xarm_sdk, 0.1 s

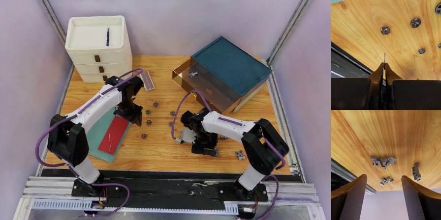R 178 -197 46, -4 -22 -97, 99 -17 0, 61. L 252 141 128, 2 0 -100, 86 -50 2, 0. Camera -164 1 957, 51 2 -86, 3 -100 -1
right.set_servo_cartesian([177.6, -197.3, 45.9, -179.8, 13.1, 80.1])
right.set_gripper_position(606)
left.set_servo_cartesian([252.3, 140.6, 127.9, 179.0, -0.3, 59.8])
left.set_gripper_position(4)

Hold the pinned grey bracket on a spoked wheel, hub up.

right.set_servo_cartesian([177.0, -198.1, 46.8, -179.4, 13.3, 80.0])
right.set_gripper_position(614)
left.set_servo_cartesian([252.6, 140.6, 124.9, 179.4, -0.1, 59.8])
left.set_gripper_position(0)
